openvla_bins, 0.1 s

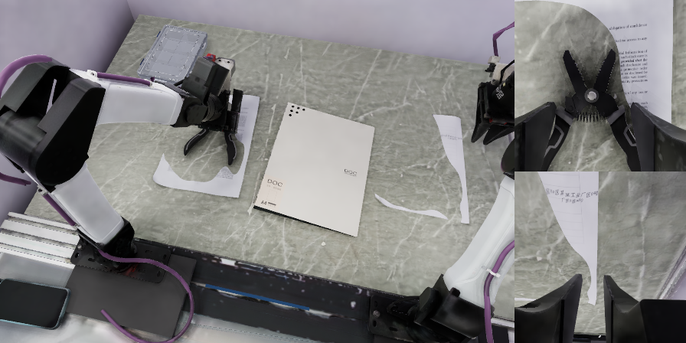R 514 -81 767, 0 42 91, 98 19 -9, 23. L -96 -126 839, 16 -19 97, 97 20 -12, 74. Camera 717, 0 -47 -88

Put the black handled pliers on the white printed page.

128 128 128 128 128 128 66 127 129 128 128 127 128 95
